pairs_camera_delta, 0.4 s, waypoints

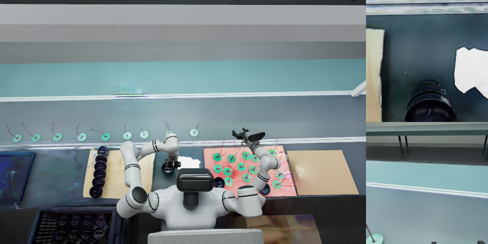R 346 57 1262, -25 -44 86, 96 -22 16, 64. L -56 278 1244, -1 58 81, 100 -1 2, 3. Camera 1338, 1 -46 -89

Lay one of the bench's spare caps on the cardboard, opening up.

L: position x=+0 y=-19 z=-35 rotation rx=+0.1 ry=-0.1 rz=+0.1 grip=-3
